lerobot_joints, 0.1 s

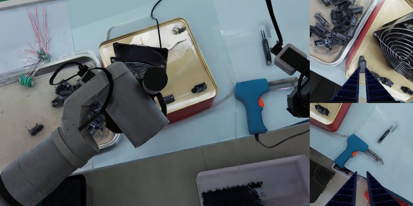R joints -57 -93 66 -126 -65 55 -66, 360 -314 143, 36 6 -93, 56 -81 17, 22. L joints -56 24 -48 -93 35 93 -14, 424 28 82, 33 0 -94, 61 -76 22, 14. Camera 157 36 855, 32 -7 -94, -22 -97 0
{"right_j1.pos": -56.9, "right_j2.pos": -92.5, "right_j3.pos": 66.3, "right_j4.pos": -125.6, "right_j5.pos": -65.0, "right_j6.pos": 55.2, "right_j7.pos": -66.4, "right_grip.pos": 21, "left_j1.pos": -55.9, "left_j2.pos": 23.6, "left_j3.pos": -48.4, "left_j4.pos": -92.8, "left_j5.pos": 34.6, "left_j6.pos": 92.5, "left_j7.pos": -14.5, "left_grip.pos": 14}

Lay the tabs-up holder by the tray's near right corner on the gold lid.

{"right_j1.pos": -56.9, "right_j2.pos": -92.5, "right_j3.pos": 66.3, "right_j4.pos": -125.6, "right_j5.pos": -65.0, "right_j6.pos": 55.2, "right_j7.pos": -66.4, "right_grip.pos": 21, "left_j1.pos": -56.1, "left_j2.pos": 24.0, "left_j3.pos": -49.8, "left_j4.pos": -92.2, "left_j5.pos": 35.1, "left_j6.pos": 91.0, "left_j7.pos": -15.2, "left_grip.pos": 0}
